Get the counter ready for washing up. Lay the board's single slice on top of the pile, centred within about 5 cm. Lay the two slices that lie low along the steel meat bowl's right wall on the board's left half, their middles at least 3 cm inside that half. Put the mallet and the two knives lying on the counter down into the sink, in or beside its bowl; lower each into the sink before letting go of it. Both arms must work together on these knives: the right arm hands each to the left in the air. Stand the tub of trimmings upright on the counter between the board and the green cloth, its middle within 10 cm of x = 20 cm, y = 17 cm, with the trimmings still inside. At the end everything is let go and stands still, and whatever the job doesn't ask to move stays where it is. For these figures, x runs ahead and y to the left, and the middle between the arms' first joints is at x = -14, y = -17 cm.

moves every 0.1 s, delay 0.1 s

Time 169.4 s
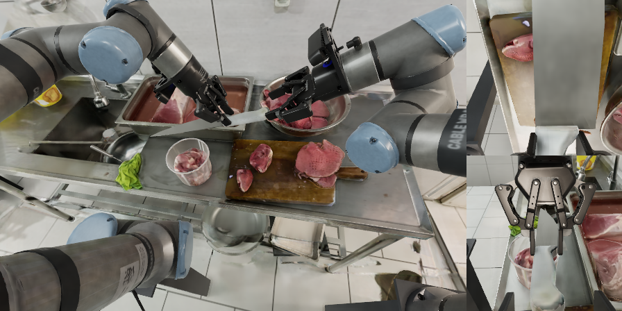C554 R508588351418554517520500598072 L484599355552585490520500598036

R510492498 L491493501
R505495499 L496497501
R503497499 L498498500
R502498500
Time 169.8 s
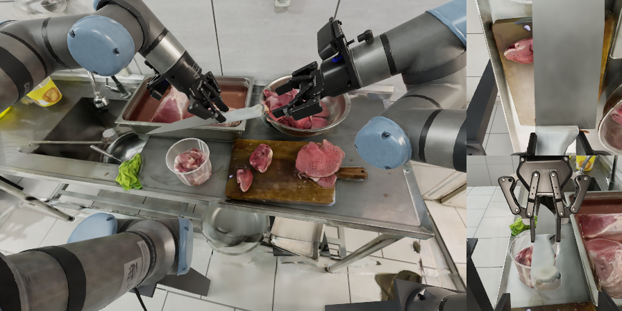C554 R511586351418554517520500598076 L481597355552585490520500598036

hold
hold
hold
hold
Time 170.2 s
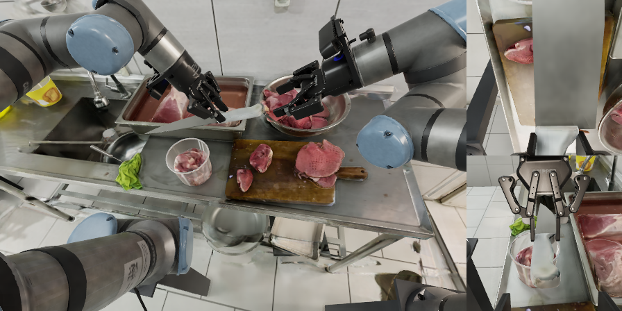C554 R511585351418554517520500598076 L481597355552585490520500598036

hold
L494502508500500501490
L474507528503499504490
L443513557506498508490
L402521586509497513490
L412519576508498512490
L375525589509498516490
